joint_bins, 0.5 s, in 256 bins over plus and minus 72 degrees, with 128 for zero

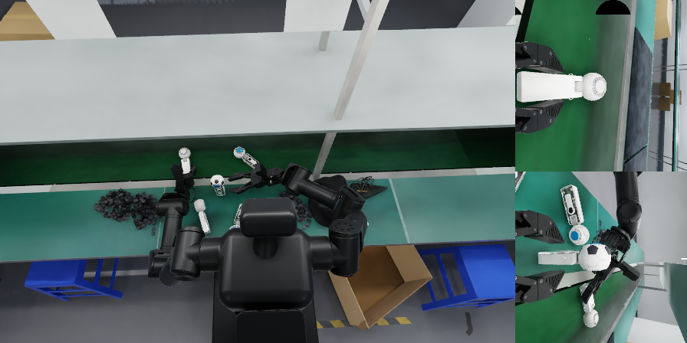R joints -42 -31 69 -89 -36 7 39, 400 148 97, -5 93 -37, 100 5 0, 48. L joints 4 29 5 -102 37 36 17, 547 401 12, 81 17 -56, 21 -98 0, 48. Camera -144 21 1290, 46 -1 -89, -2 -100 -1

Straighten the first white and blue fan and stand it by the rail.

136 111 117 95 102 140 112 115 136 128 146 102 149 142 129 9
